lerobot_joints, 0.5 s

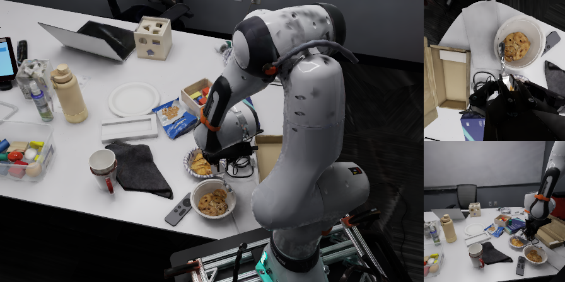R joints 0 19 7 -152 -7 166 21, 385 57 102, -8 -1 -100, 14 99 -2, 25. Camera -365 333 1159, 62 -20 -76, -29 -96 1
{"j1.pos": 0.1, "j2.pos": 18.9, "j3.pos": 6.9, "j4.pos": -151.5, "j5.pos": -7.3, "j6.pos": 166.3, "j7.pos": 20.6, "grip.pos": 29}

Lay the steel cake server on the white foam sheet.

{"j1.pos": -2.3, "j2.pos": 20.3, "j3.pos": 8.8, "j4.pos": -151.3, "j5.pos": -7.5, "j6.pos": 168.2, "j7.pos": 20.2, "grip.pos": 29}
